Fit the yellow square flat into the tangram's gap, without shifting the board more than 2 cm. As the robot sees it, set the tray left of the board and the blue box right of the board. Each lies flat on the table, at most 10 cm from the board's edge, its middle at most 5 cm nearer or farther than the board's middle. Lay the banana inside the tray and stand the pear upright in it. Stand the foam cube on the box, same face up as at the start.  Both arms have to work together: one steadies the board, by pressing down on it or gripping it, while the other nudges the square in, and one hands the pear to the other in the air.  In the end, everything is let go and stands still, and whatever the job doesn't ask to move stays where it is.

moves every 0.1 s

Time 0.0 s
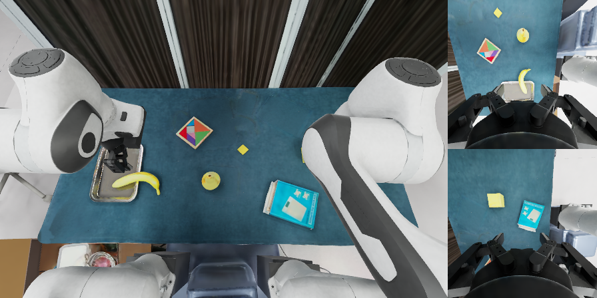C565 R564640304499600499495499400085e559555187 L436638309499600503499503400085e434556189

R495507505500497500500 L501507507500500498495
R490513509500495500500 L503515514500499495495
R483523516500491500494 L505525524500498492484
R478533520499488500494 L507536531499498488488
R475539523498487500495 L508543534498499487489
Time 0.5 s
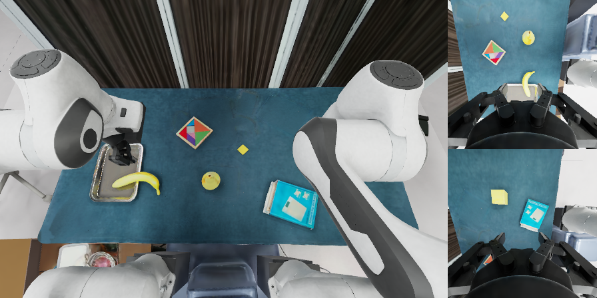C565 R560644308501600501502501400079e560553190 L436642315505600506502506400069e433554194

R474542524498486501500 L509546536497499486487
R473542525498486501500 L509546537497499486488
R473542526498485501500 L510544538497499486488
R479533519498489502500 L508532531497500490500
R478532520498489502492 L507531532498500490487
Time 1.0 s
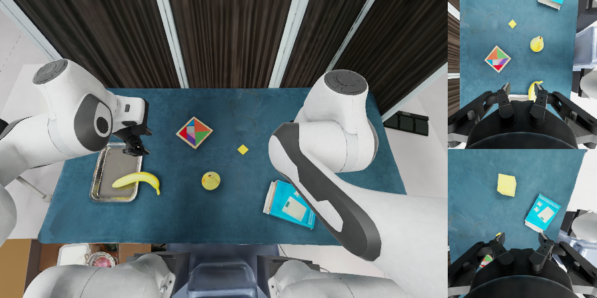C565 R552657315501600501518501402079e560549204 L439656326520598505505504400056e431548213

R477531522498488502492 L508531534498499490487
R474533525498487502492 L509535538499499488488
R477528521498490502500 L506530531499500491500
R476531522498489502495 L505534533499500491488
R476533524498488502495 L506535535499499490488
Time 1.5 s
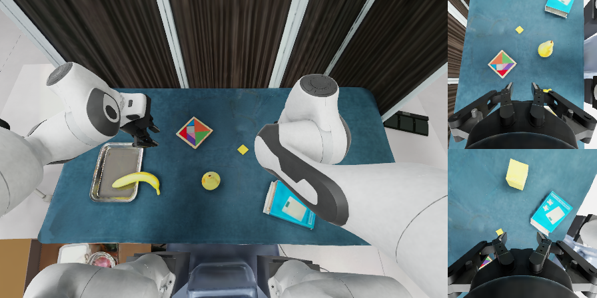C565 R545666322501600501531501405069e559547217 L441665336532595506507503400037e431547230

R474536526498487502500 L507538539499499488488
R478530521498490501500 L504532532499499491500
R477532522498490501500 L503535534499500492488
R476533524498488501500 L504536536500499491488
R474536526499487501500 L506538539500499489488
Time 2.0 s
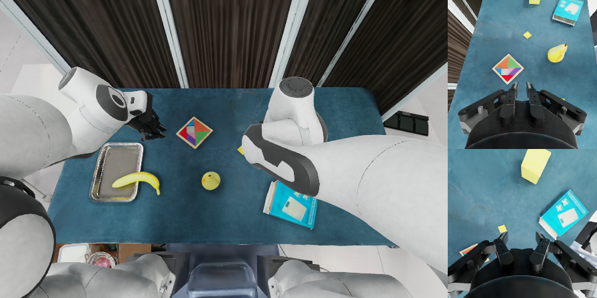C565 R537675328501600501543501410066e557548231 L443675346544590507511503401019e433550248

R479530522499489501500 L505533532500500492500
R479533523498489501492 L504536532499500492489
R478534524498488500492 L505537533499500490489
R476537527499486500492 L505538536499499488489
R480532522499489500500 L503532530499500491500
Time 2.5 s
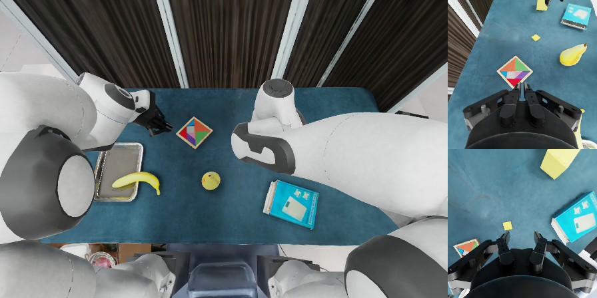C565 R530685335500600501555501416058e554551245 L445686357552585508513501401007e435557264

R480535523499488500500 L502535527500500492493
R480538524499488499500 L504535525500500491493
R479539526500487499500 L506536523500500491493
R483533521500490499500 L504529518500500492500
R485533518500491499494 L503527514500500495500
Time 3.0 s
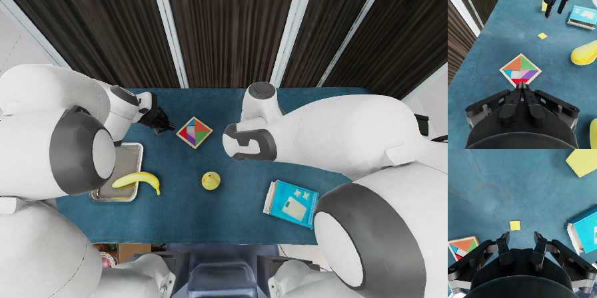C565 R523695342499600501564501423058e551556258 L446697363558581508514500401001e435564276

R489531515500491499494 L503523510501500496500
R491529513500492499494 L503519508501500497499
R492527512500493500500 L503517506501500497499
R493522510500494500500 L502515506
R495520508500495500500 L501512506
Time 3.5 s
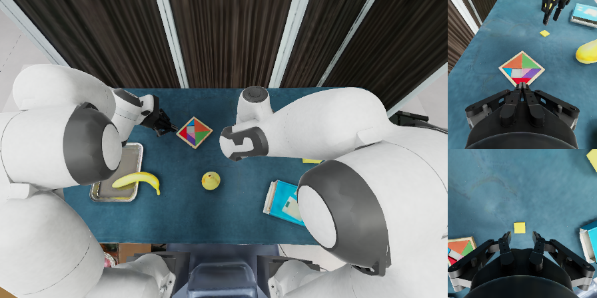C565 R520703345499600501569501428052e549560265 L446702364559580508514499401001e435568280

R497518506500496499500 L501509505
R498517505500497499500 L501507505
R498517505 L501506505
R498517505 L501506504
R498517505 L500505503
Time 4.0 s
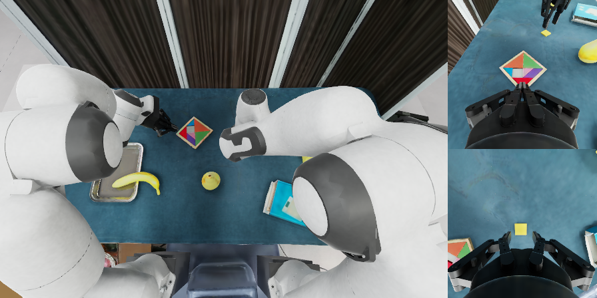C565 R519707345499600500570501429052e548562268 L446704365561579509514500401001e434569281

R498515504 L500503501
R499512504
R499509504
R500508504 L501497499
R500507504 L501497499
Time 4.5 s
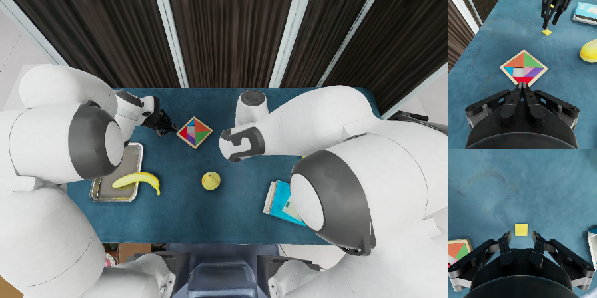C565 R519708346499600500570501429052e548563270 L446705366561579509514500401001e434570282

R500507503 L501498499
R500507503 L501498499
R500506503 L501498499
R501504502 L500498499
L500498499
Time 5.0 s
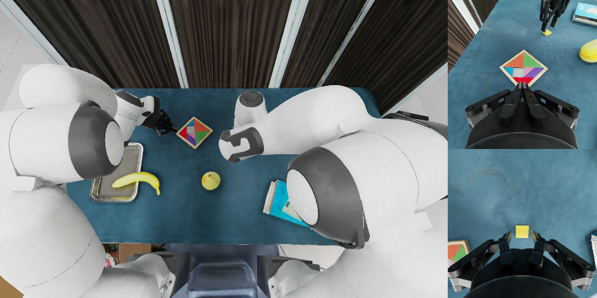C565 R519710346500600500571500430052e548565271 L446705366561579508514500401001e434570282

L500498499
R500497500 L500498499
R500497499 L500498499
R500498499 L500498499
R500498498
R500498498
R500498498
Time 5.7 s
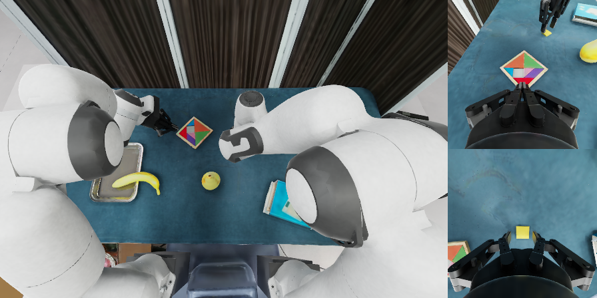C565 R519710347500600501571500430052e547565272 L446704366561579509514500401001e434569282

R500498498
R500498498 L500500498
R501498498 L500500498
R502503499 L500507498
R504507499500501500500 L501513498
R504507499 L501513499
R503510499 L501516500
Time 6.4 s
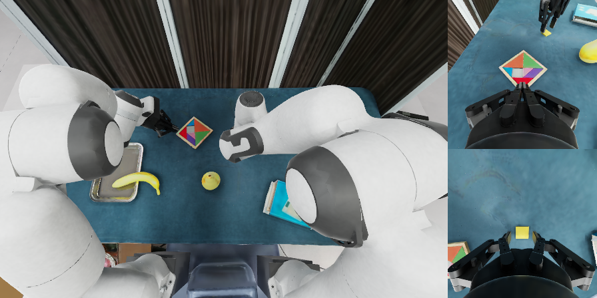C565 R519711347500600500571500429052e547565272 L447705365561579508514499401001e434570282

R502512499 L501518501
R501513499 L500519502
R500514500 L500519503
R500514500 L499519504
R500514501 L498518505
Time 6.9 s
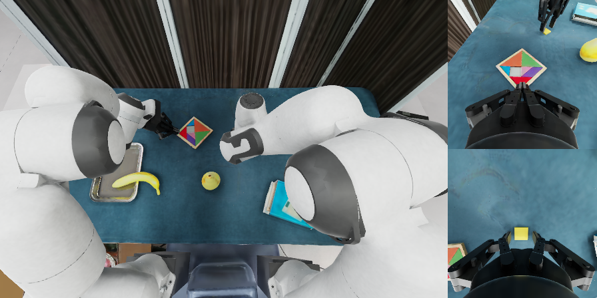C565 R520712346500600500570500429052e547566272 L447708364562578508514498401001e434571284

R500512501 L498517506
R500510501 L498517507
R500508502 L498517508
R500507502 L498518508
R500507502 L498516509
